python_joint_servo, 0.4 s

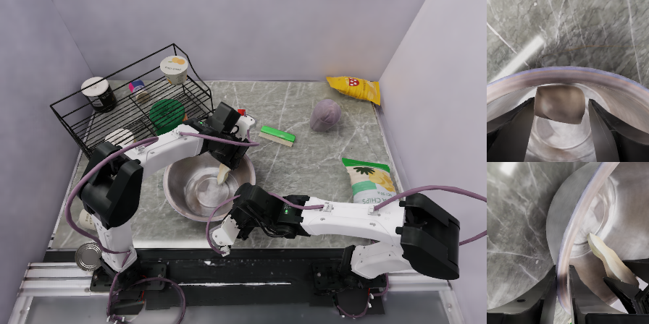R joints 66 81 44 -13 -2 -71, 169 12 101, 24 61 -76, 59 53 61, 15. L joints -38 109 80 -32 3 1, 342 29 92, 36 -35 -86, -65 -76 3, 60. Camera -123 8 861, 51 -2 -86, -1 -100 2
right.servo_j([1.145, 1.414, 0.760, -0.221, -0.030, -1.231])
right.gripper.move(0.015)
left.servo_j([-0.670, 1.897, 1.400, -0.556, 0.050, 0.017])
left.gripper.move(0.060)

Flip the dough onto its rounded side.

right.gripper.move(0.007)
left.servo_j([-0.678, 2.072, 1.701, -0.927, 0.024, 0.026])
